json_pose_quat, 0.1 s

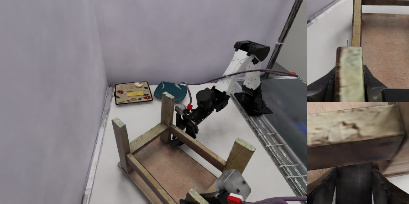R 454 -21 54, 80 48 -37, 50 -87 -4, 37. L 496 295 226, 62 -78 -10, -78 -63 3, 19. Camera 583 472 644, -5 -79 -61, -100 6 0
{"right": {"position": [0.454, -0.021, 0.054], "rotation": [0.160, -0.802, -0.205, -0.539], "gripper": 0.037}, "left": {"position": [0.496, 0.295, 0.226], "rotation": [0.299, 0.673, -0.311, 0.601], "gripper": 0.019}}

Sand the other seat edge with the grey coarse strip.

{"right": {"position": [0.454, -0.019, 0.054], "rotation": [0.157, -0.800, -0.204, -0.542], "gripper": 0.000}, "left": {"position": [0.496, 0.295, 0.223], "rotation": [0.297, 0.684, -0.299, 0.595], "gripper": 0.000}}
